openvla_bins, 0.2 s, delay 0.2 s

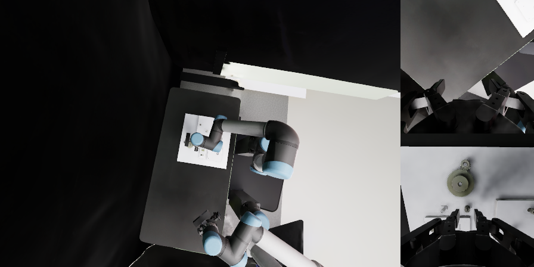R -21 72 1236, 0 15 99, 15 -98 14, 30. L 49 491 939, 0 17 99, 78 -62 10, 85. Camera 1293, 0 -15 -99

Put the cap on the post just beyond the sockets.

128 129 135 128 128 128 89 128 128 128 128 128 128 255
